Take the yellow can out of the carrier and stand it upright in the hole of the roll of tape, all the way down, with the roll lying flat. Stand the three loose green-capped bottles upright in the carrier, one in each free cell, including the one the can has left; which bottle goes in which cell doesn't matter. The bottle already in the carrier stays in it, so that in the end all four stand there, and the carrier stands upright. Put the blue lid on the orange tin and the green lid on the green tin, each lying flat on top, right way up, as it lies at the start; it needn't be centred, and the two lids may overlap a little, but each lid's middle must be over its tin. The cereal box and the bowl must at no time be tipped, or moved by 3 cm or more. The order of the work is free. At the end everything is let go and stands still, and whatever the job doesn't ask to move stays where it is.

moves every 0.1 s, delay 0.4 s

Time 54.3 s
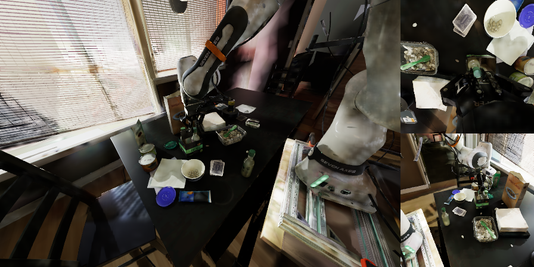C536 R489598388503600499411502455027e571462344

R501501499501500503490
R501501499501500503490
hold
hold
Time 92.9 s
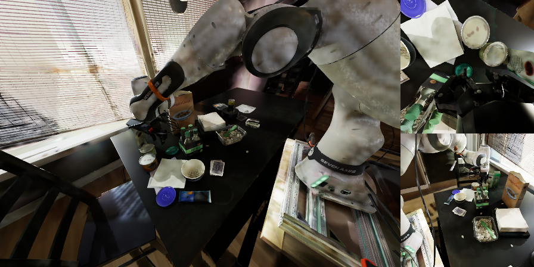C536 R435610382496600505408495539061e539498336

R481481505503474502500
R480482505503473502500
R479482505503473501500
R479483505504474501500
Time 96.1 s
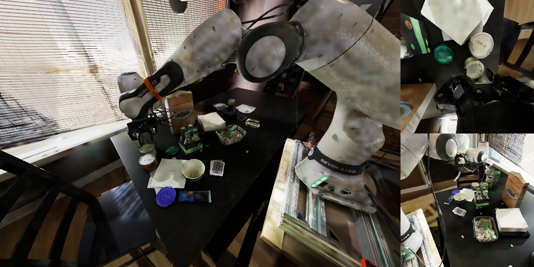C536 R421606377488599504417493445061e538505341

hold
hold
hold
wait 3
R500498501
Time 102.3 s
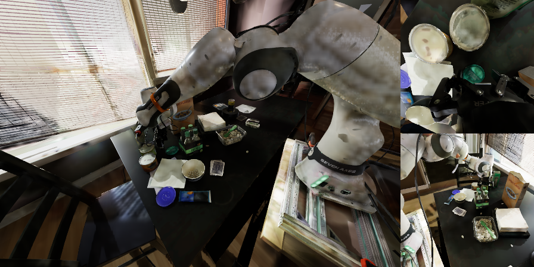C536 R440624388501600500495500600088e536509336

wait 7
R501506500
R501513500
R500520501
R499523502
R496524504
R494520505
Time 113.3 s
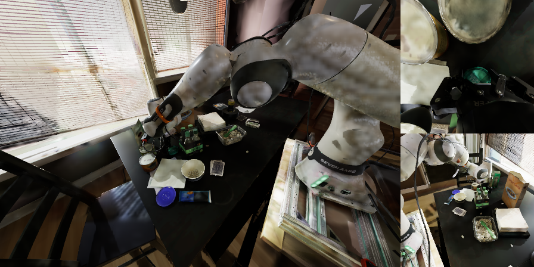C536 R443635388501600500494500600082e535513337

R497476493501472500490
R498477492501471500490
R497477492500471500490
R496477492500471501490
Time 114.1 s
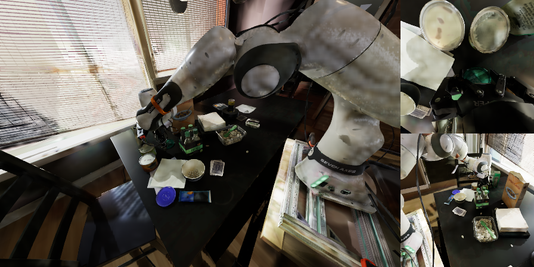C536 R438623387500600505451496587082e536508336

R494478493499470501490
R494478493500470501490
R493478493500471501490
R492478492500471501490
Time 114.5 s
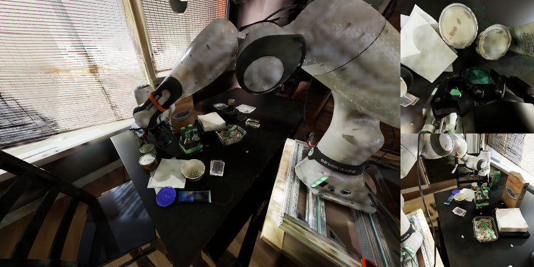C536 R436619385499600507429494570082e537505336

R491478492500470501490
R490478493500470501490
R490478493500470501490
R489479493500470501490
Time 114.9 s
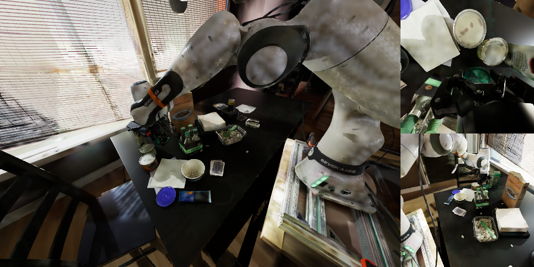C536 R433614384497600507412494547082e537503337

R489479493500470501490
R489479493501470501490
R489480492501470501490
R488480492501470501490
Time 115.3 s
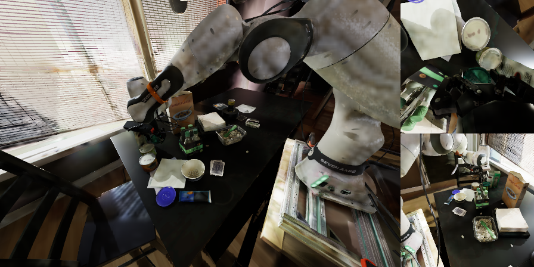C536 R430610383494600507402493520082e538502338

R488481491501470500490
R487482492501470500490
R486487492501470501490
R484492492501470501490
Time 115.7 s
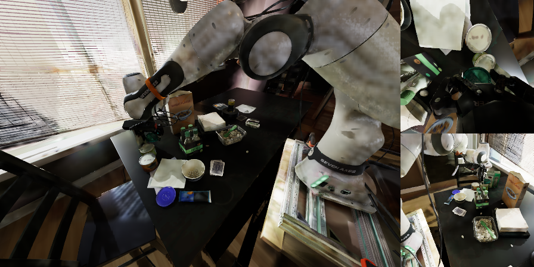C536 R426606381492599507401493488082e538501339

R488497495500478501490
R491503497500484501490
R493507499500488501490
R494509499500490501490
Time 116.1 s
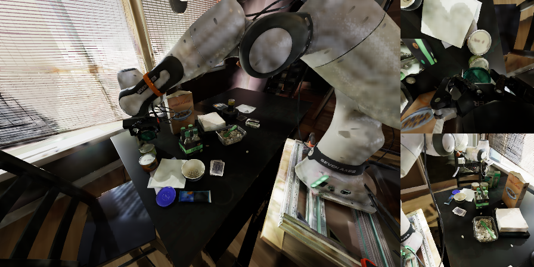C536 R423602379490599506407493464082e538502340

R493509499500491501490
R493508499500491502490
R492508499500491502490
R492505499500493502490
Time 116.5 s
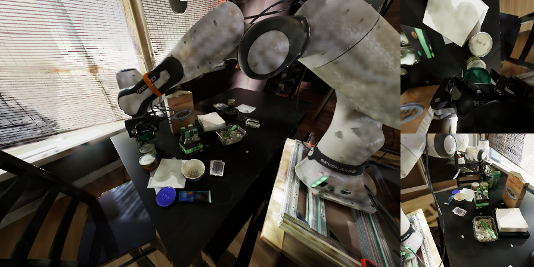C536 R422604378491599505412494453082e538504341

R492502500501494503490
R492500500501495503490
R492498499500496503490
R492498499500496503490
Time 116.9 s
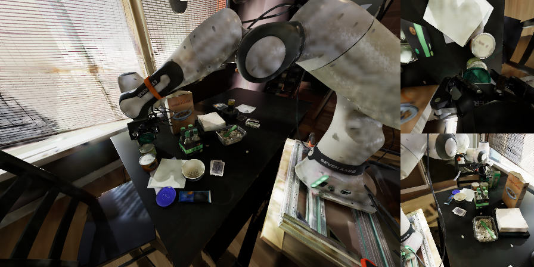C536 R423607378491600504415494448082e538505341

R492498499500497503490
R493499500500497503490
R494500500
R496501501
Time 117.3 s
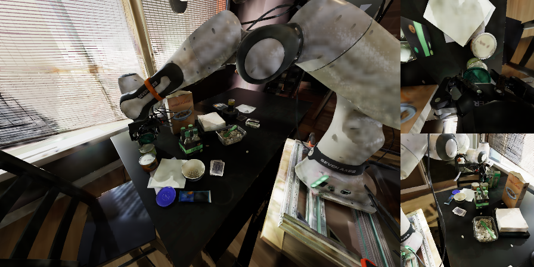C536 R422607378491600504415494447082e538506341

R498501500
hold
hold
hold
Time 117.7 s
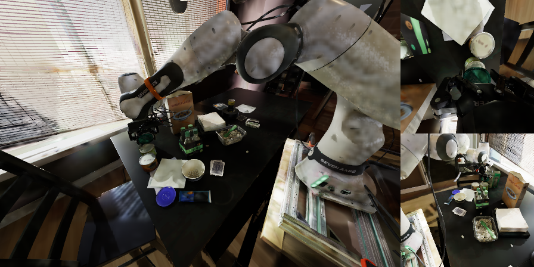C536 R421607378489599504417492445082e538506342

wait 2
R500509497
R500518495
R498525495
R496526496
R494523498
R493518499
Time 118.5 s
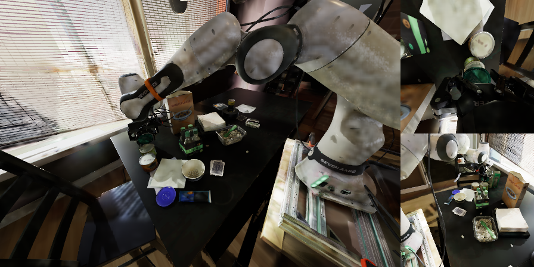C536 R420608377488599503417492445082e537507342

R493513500
R494510500
R494509499
R495507499
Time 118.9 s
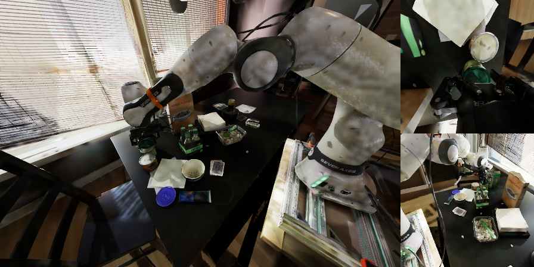C536 R420616377489599503417492444082e536512342

R496507499
R496508499
R497506499
R498504499
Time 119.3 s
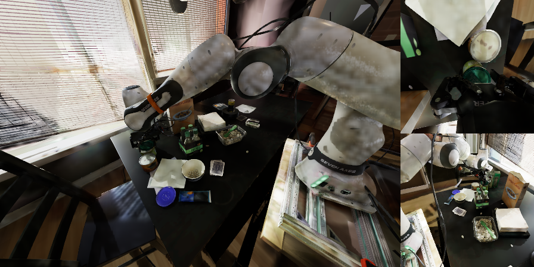C536 R419619377488599503417492444082e536516342

R499502498
hold
R501499498
R502499498
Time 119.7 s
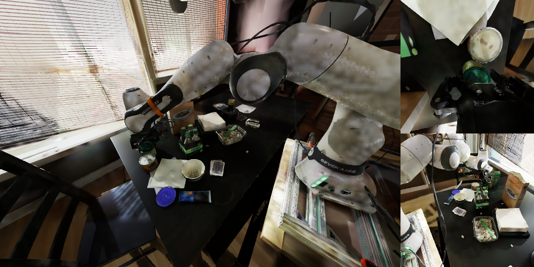C536 R418621377487599503418491444082e535519342

R502500499
R503500499
R503500500
R502500501
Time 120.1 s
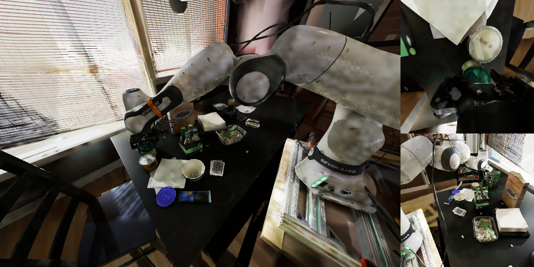C536 R417621377487599503418491444082e535519342

R502500502
hold
hold
hold
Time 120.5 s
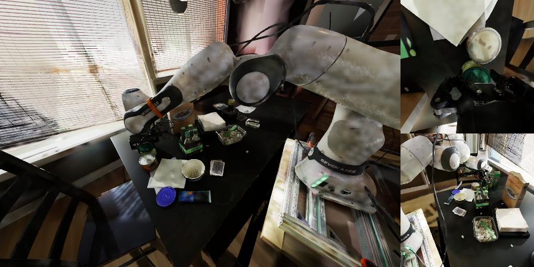C536 R418621376488599503417492445082e535519342

R500499499501500500514
R500499499500500500507
R500500499500500500507
hold
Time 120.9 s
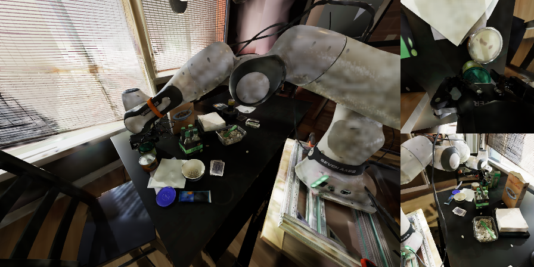C536 R418621377488599504417492445082e535519342

hold
hold
hold
hold
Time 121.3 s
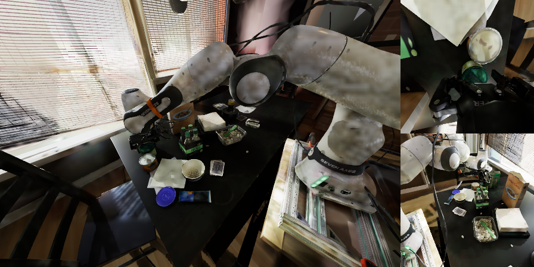C536 R418621376488599504417493445089e535518341

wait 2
R501485499
R502470498
R508464486500504499500
R516464474499507498500
R526474462499510497500
R533483455498512496500
R536489453498513497500
R535494454498514498500
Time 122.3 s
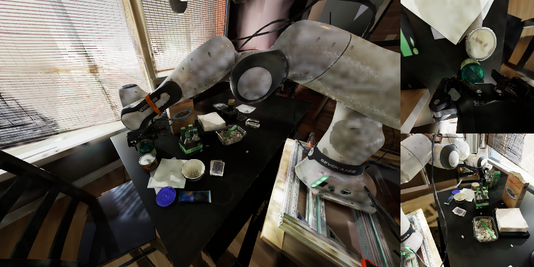C536 R417613374488599504415492449089e536512339

R536496455498514499500
R535497456498515500500
R535498455498515500500
R534498455498515500500
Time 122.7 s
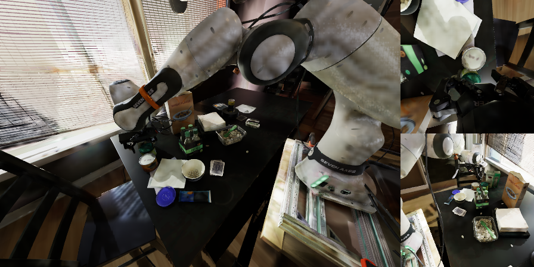C536 R424610360493600505408495460089e537501333

R534499454497515500500
R533499454497515500500
R532499455497515501500
R531499455497514501500
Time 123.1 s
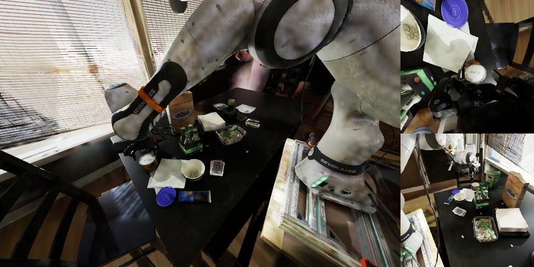C536 R431611347495600505403497474089e540493326

R531500455497514501500
R532500455497515501500
R531501456497515501500
R531503456497515501500
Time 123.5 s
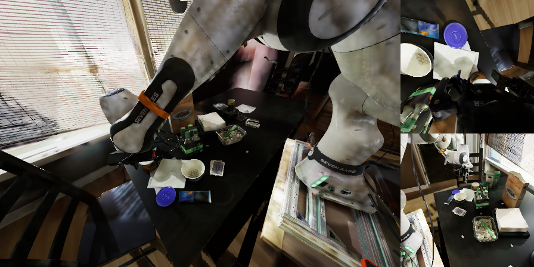C536 R438612333498600504401498488089e542488320

R530505457497515501500
R528508460497514501500
R525509466498512501500
R521509472498511501500
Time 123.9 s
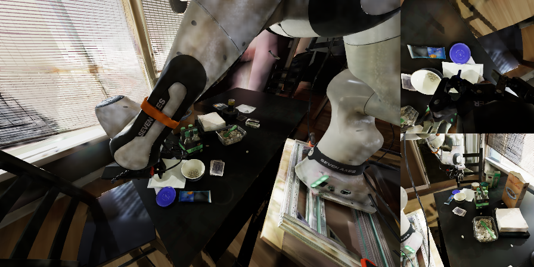C536 R445614320500600503400500503089e545484314

R515504483498507501500
R510506489498506502500
R507508493498505502500
R506510494498504502500
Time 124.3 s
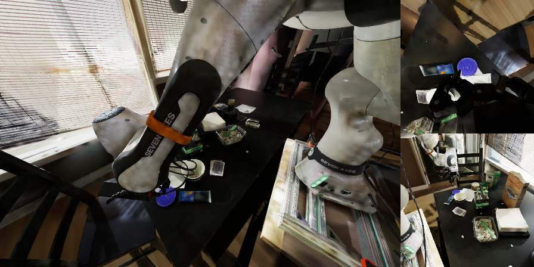C536 R451618310502600503401501514089e546483310

R505511493498504502500
R504512493498503502500
R503513492498503503500
R502513492498503503500
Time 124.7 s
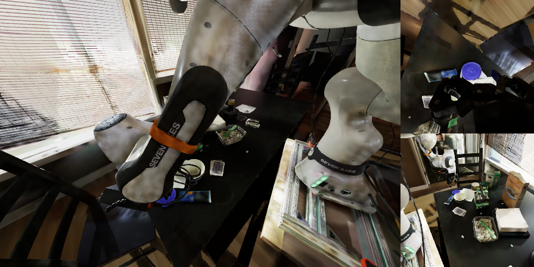C536 R453619308502600503402502518089e546483308

R502511493498503502500
R502509493498502502500
R500508494498501502500
R499506494498501503500
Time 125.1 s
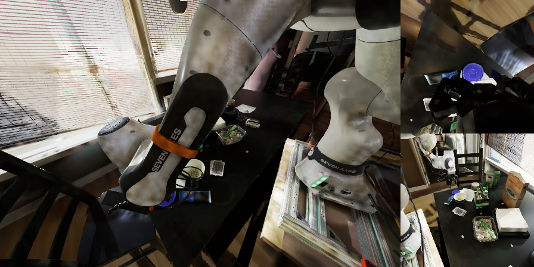C536 R454622307502600502402502521089e546484307

R499505494498501503500
R499504494498501503500
R500503494498501502500
R500503494498501502500
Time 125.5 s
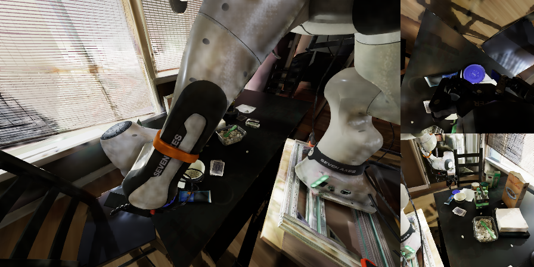C536 R455624307503600502402502522089e545485307

R501503495
R501502497
R501501498
hold
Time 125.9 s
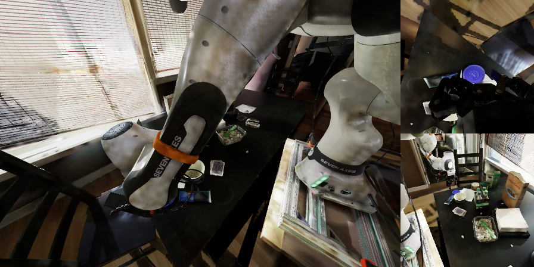C536 R454624306501600501403501523089e545485307

hold
hold
R500505501
R500512501
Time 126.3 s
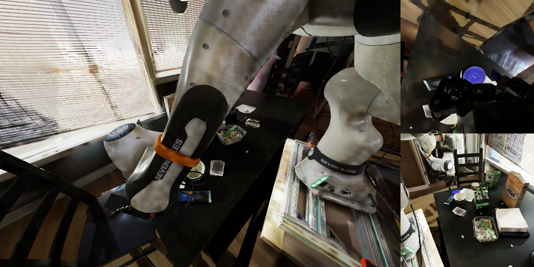C536 R454625306501600501403500524089e545486306

R500519501
R499523501
R498522501
R497516501
R495512501
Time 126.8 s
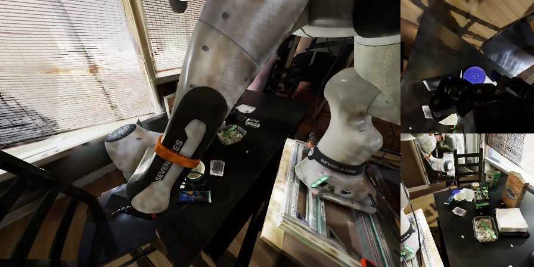C536 R455628306501600501403501523089e544487306

R493510500
R493510500
R493510500
R493511501
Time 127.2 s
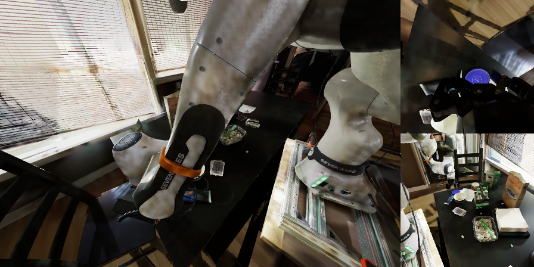C536 R456632306501600501403501523089e543489306

R493512501
R492509501
R492507500
R492504500
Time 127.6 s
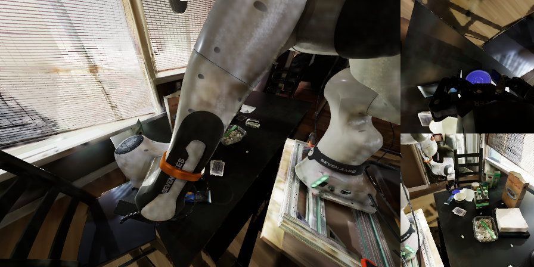C536 R456635306501600501403501523089e542491306

R493502500
R493502500
R494502500
R495502501
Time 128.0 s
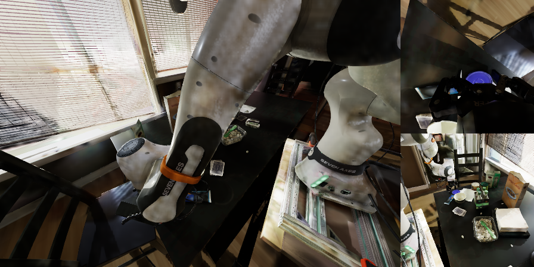C536 R456637306501600501403501523089e542492306

R497502501
R499501500
hold
hold
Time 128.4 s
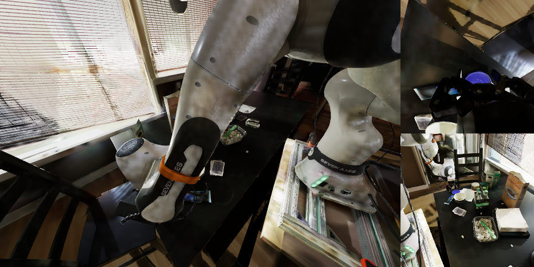C536 R454637306500600501403500523089e541493306

hold
hold
R502499501
R502499501
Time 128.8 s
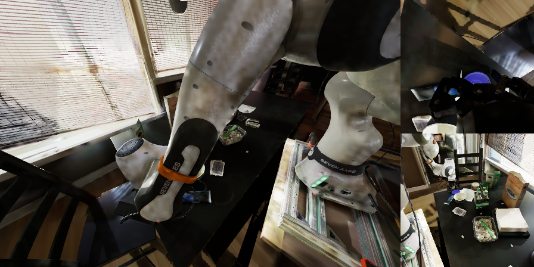C536 R454637306500600500403500523089e541494307

R502499501
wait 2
R501499504
R502499507
R502499510
R503499512
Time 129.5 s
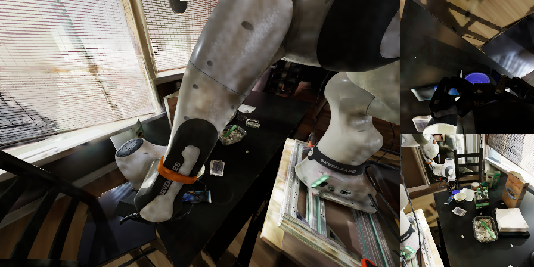C536 R454637306501600500403501523089e541494307

R504499512
R504499510
R505499507
R505499504
R505499502
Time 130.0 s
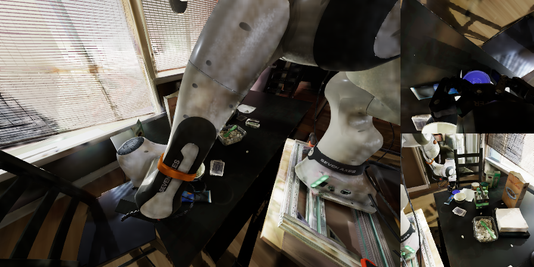C536 R454637308501600500403501523089e540494308

R505499501
R505499501
R504499501
R503498501
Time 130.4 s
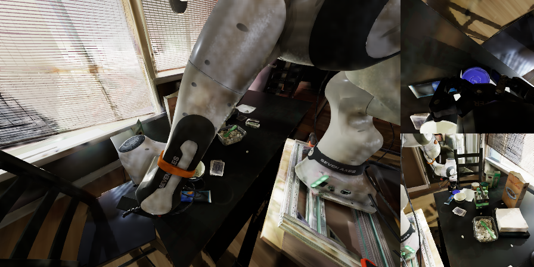C536 R454638310501600500403501523089e540494308

R502497501
R501497501
R500497501
R499498500
hold
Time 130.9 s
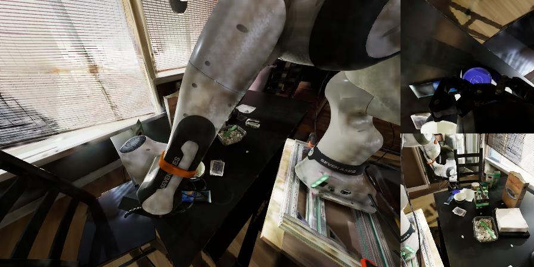C536 R455638310502600500403501523089e541493308

hold
hold
hold
hold
